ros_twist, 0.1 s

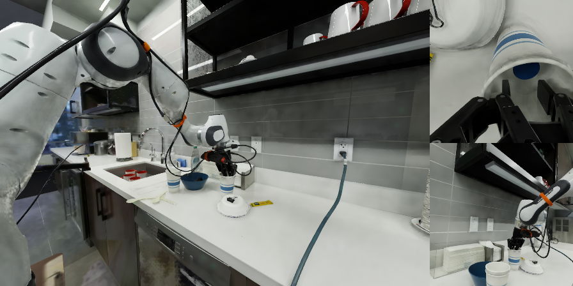R 705 1 100, 29 -2 -96, 8 100 0, 36. Camera 111 -438 359, 74 67 -9, 67 -74 0

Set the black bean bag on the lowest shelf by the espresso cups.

twist: {linear: {x: 0.000, y: 0.000, z: 0.000}, angular: {x: 0.00, y: 0.00, z: 0.00}}
gripper: {position: 0.036}
